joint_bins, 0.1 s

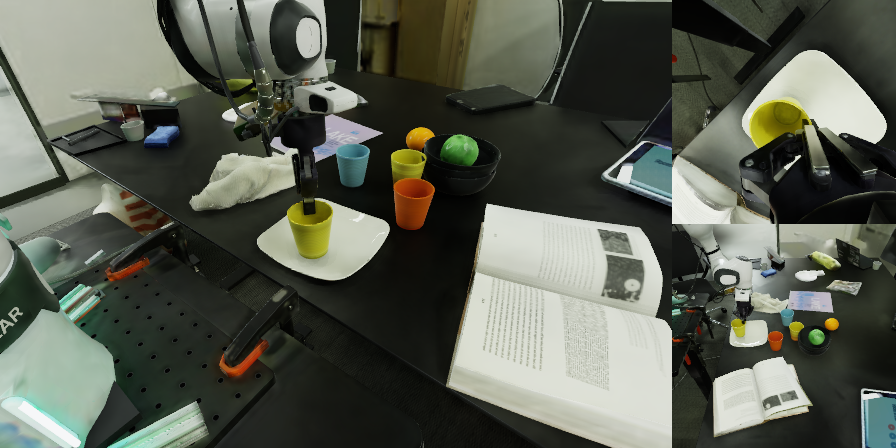R joints 16 29 -3 -137 -9 158 62, 440 88 87, -10 -12 -99, 64 75 -15, 4. Camera 48 -314 452, 61 53 -59, 64 -76 -1

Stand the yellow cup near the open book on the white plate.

128 127 128 128 128 128 128 10
